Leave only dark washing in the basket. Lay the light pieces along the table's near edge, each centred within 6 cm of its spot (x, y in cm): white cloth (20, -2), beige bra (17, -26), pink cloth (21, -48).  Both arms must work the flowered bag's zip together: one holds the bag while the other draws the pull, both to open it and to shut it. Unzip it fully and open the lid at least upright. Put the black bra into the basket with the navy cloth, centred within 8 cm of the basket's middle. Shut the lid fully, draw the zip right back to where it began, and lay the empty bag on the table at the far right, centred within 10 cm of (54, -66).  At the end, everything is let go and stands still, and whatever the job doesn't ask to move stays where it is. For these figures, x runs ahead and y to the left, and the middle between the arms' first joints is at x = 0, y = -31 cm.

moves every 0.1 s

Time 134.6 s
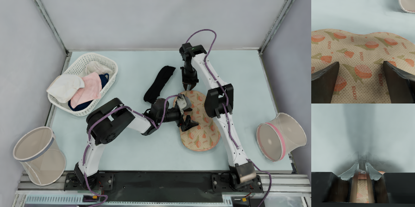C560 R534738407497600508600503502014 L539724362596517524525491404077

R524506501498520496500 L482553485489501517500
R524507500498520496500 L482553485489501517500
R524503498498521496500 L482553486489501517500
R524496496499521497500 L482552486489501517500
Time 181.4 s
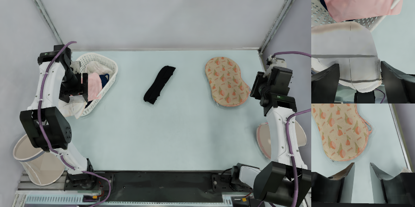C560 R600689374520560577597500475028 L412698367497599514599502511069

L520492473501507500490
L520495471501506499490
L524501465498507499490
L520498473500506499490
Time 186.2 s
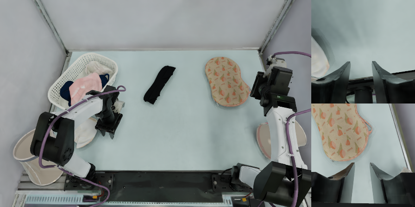C560 R600689374520560577597500475028 L440729343500600501594500466039

L475441504500511501506
L461459498496509502500
L451477494493507503500
L450492492492507503500
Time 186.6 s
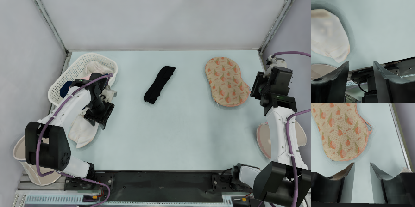C560 R600689374520560577597500475028 L430716347501600504593501463043

L464497493494507502500
L471499497496507501500
L475500500497506501500
L475502501497504501500
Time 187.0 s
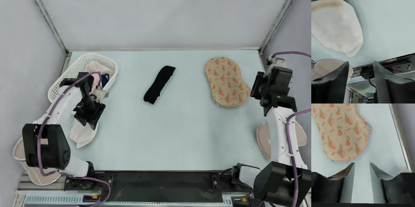C560 R600689374520560577597500475028 L421715346500600502592500460043

L477502501497503501500
L481504500497504501500
L484504499497503501500
L486503499497503501500
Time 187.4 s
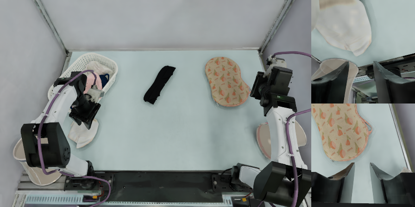C560 R600689374520560577597500475028 L417715347500600502591500459043

L487503500497502501500
L486504501497502501500
L486504500497501500500
L489504499497501500500
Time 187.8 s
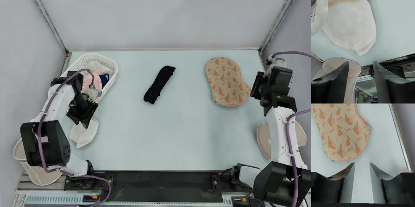C560 R600689374520560577597500475028 L414715348500600502591500458043

L492503499497501500500
L495503499497502500500
L496503498497502500500
L496504497497501500500
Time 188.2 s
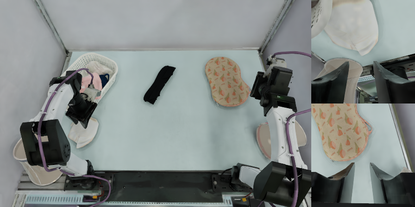C560 R600689374520560577597500475028 L413715348500600502591500458043

L497503497
L497503497
L498502497
L499501498
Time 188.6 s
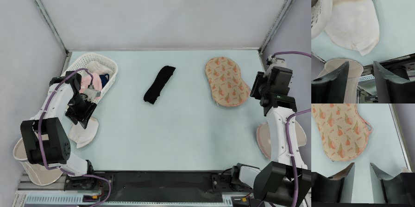C560 R600689374520560577597500475028 L412716348501600500590499457043

hold
hold
hold
L499508498503506499500
L498515498506511497500
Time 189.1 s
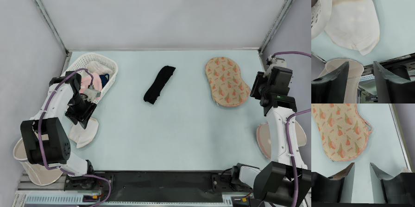C560 R600689374520560577597500475028 L412717348501600500589499455043

L497521496507515495500
L498520499509516494500
L500516504511515495500
L502511507510511496500
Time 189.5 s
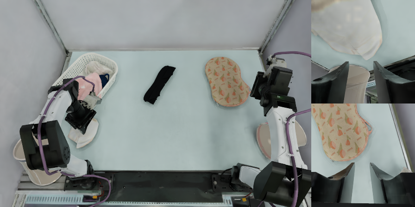C560 R600689374520560577597500475028 L410722345505600502583497444043

L503509507509510496500
L502508506508509496500
L502510504508509496500
L502511502507508496500
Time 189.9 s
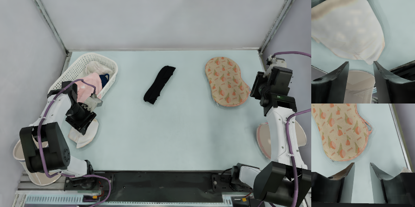C560 R600689374520560577597500475028 L410725345508600506578498438043

L503510502508509496500
L503508504507507496500
L503505504506505497500
L504502505505503497500
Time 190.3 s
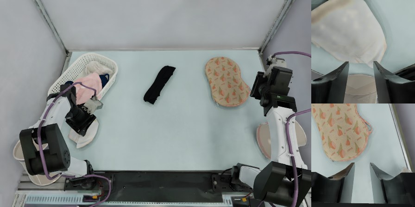C560 R600689374520560577597500475028 L410727345510599509575498433043

L504502503504502497500
L504502502503501498500
L504502501503500498500
L504501501503500498500
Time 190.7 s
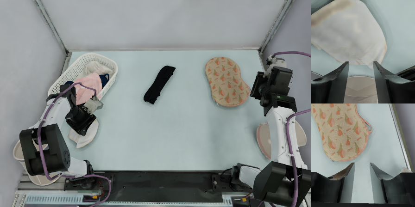C560 R600689374520560578597500475028 L410727346511599510574499433043

L503500501
L502500501
hold
hold
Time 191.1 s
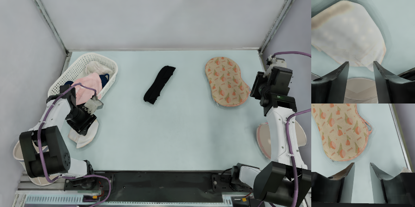C560 R600689374520560578597500475028 L411727346512598513574499433043

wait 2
L499503500
L499506500
L500509500
L500510500
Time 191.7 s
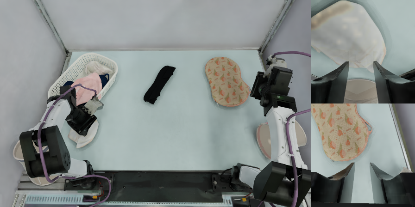C560 R600689374520560578597500475028 L411728346512598513574499433043

L500511500
L499511501
L499512501
L499513501
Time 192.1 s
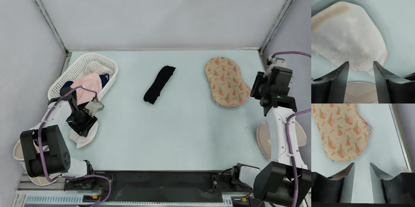C560 R600689374520560578597500475028 L411731346512598513574500433043

L499513500
L500513500
L500513501
L499513501
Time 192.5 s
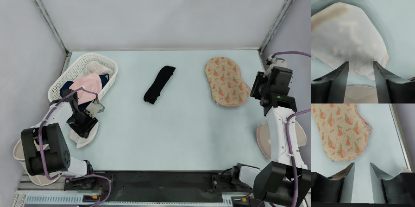C560 R600689374520560578597500475028 L411734346512598513574500433043

L499513501
L500513501
L500513501
L499510501
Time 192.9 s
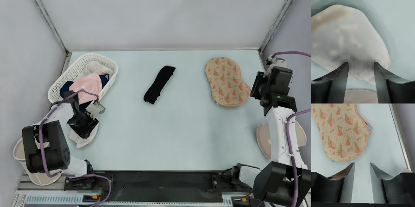C560 R600689374520560578597500475028 L411736346512598513574500433043

L499507501
L500504501
L500504500
L500504499
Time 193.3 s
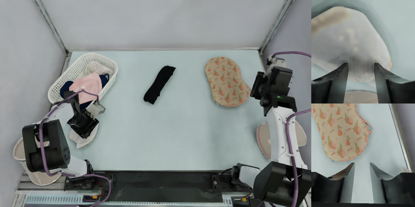C560 R600689374520560578597500475028 L411738346512598513574500433043

L500503499
L500502499
hold
hold
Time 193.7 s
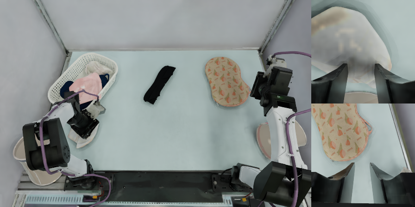C560 R600689374520560578597500475028 L411738346512598512574499433043

hold
L500502500
L500504500
L500506500
L500507499
L500507500
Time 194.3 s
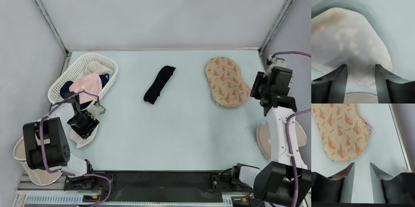C560 R600689374520560578597500475028 L411739346512598512574499433043

L500500500
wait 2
L500498500
L500497500
L500496500
L500495500
L500494500
L500493500
L500493499
L507494497
L513493495
L518493492
L522495488
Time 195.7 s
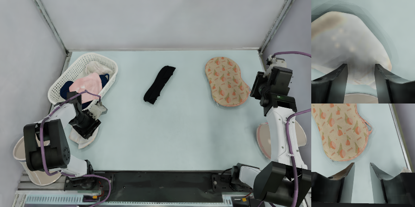C560 R600689374520560578597500475028 L413739346513598513573499432043

L522496486
L521498486
L521498486499497501500
L520498486499497501500
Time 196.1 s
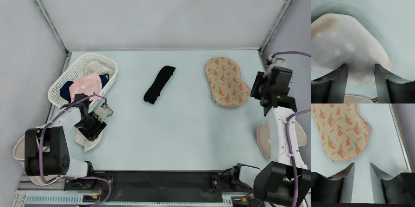C560 R600689374520560578597500475028 L419738343513598513572499431043

L514498489499497501500
L512498491499497501500
L510498491499496501500
L511499491500497501500
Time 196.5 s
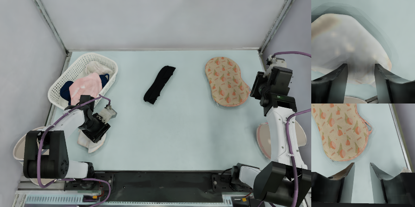C560 R600689374520560578597500475028 L424738341513598512573499432043

L508499492
L507499493
L507498495
L509499495
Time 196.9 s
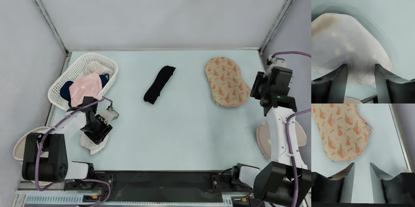C560 R600689374520560578597500475028 L427739339513598512573498432043

L509499495
L508499495
L505498496
L503498497
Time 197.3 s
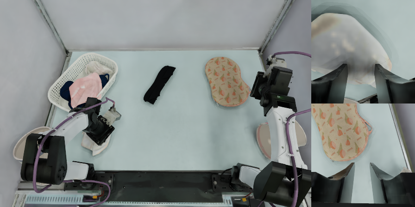C560 R600689374520560578597500475028 L429739338513598512574498432043

L501498498
L501499499
L500500500500500500500
L500500500
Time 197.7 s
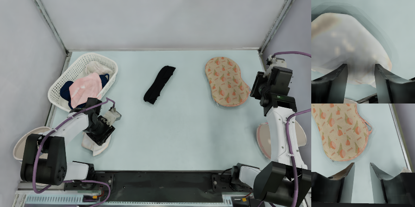C560 R600689374520560578597500475028 L429739338513598512574498433043

hold
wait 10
L499478503498493501500
L499457505496487502500
L498438510495480503500
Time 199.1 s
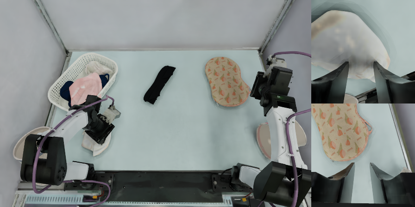C560 R600689374520560578597500475028 L429736338513599510576497435043

L497429512496476504500
L494437509494474504500
L491447507492472505500
L490460512493471505540
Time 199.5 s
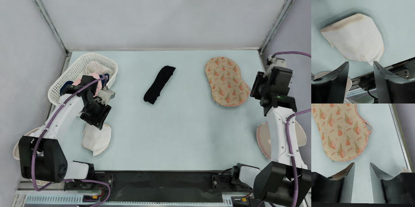C560 R600689374520560578597500475028 L430713348508599514589499454048

L487468518495470506540
L486474525499470506533
L486477531501470506506
L486480537503470506500
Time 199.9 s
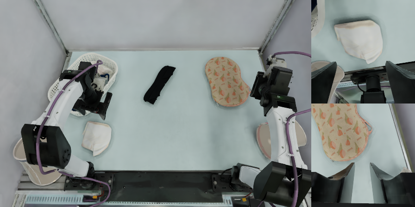C560 R600689374520560578597500475028 L428706356501599515598502478087

L486481540504470507500
L485483543505471507500
L484485544506473507500
L485488535505477506500
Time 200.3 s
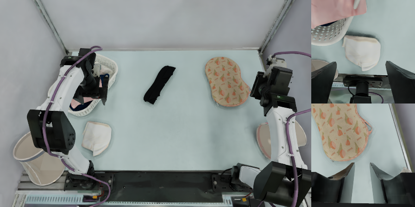C560 R600689374520560578597500475028 L426702370493598518600507502087

L484490535505480506500
L484491537505481506500
L484491542506482507500
L483494545506484507500
